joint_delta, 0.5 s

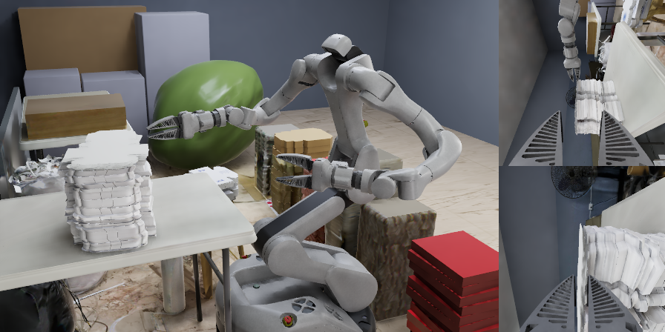R joints -54 -46 -40 -128 123 44 -23, 686 -132 288, 98 17 -7, -7 -2 -100, 21. L joints 120 29 -48 -112 47 -69 9, 339 263 240, 72 -70 0, 0 0 -100, 69. Camera 965 1687 814, -32 -88 -34, -94 34 0

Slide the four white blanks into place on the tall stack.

R504551490592502459593501 L500500500500500500500501
